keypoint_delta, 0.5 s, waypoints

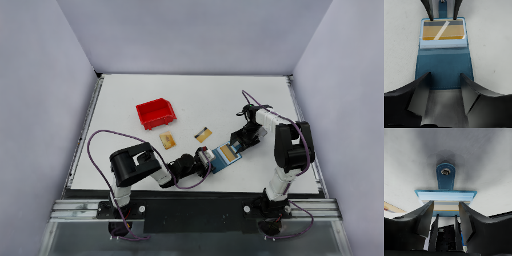R 207 921 441, -17 98 -10, 52 0 -86, 45. L 87 927 369, 83 32 46, 48 0 -88, 50. Camera 946, 0 86 51, 100 0 0

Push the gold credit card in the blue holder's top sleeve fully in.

R475505480505502496500501504 L499504498499510497493510504
